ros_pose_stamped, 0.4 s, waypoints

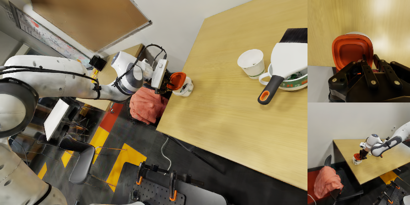R 627 -10 127, 16 -6 -98, -95 28 -17, 24. Camera 214 -519 636, 38 71 -59, 25 -69 -67
pose: {position: {x: 0.6269, y: -0.0101, z: 0.1267}, orientation: {x: -0.597, y: 0.798, z: -0.072, w: 0.049}}
gripper: {position: 0.0244}

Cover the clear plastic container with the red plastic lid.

pose: {position: {x: 0.6316, y: -0.0080, z: 0.1066}, orientation: {x: -0.596, y: 0.798, z: -0.071, w: 0.049}}
gripper: {position: 0.0000}
